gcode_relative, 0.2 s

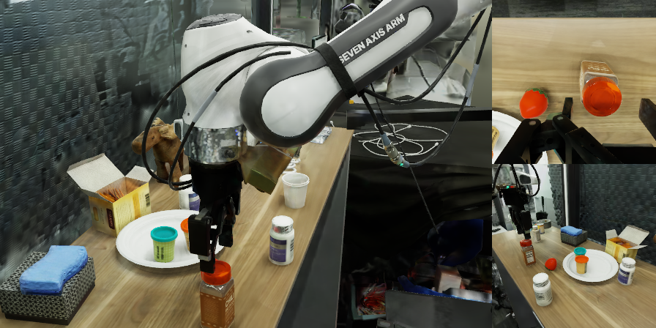R 486 105 130, 1 0 -100, 8 100 0, 65. Camera 286 742 569, 22 -89 -40, -97 -24 0

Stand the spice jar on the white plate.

G91 G1 X0.3 Y0.0 Z-13.8 A0.0 B0.0 C0.0 S65.4
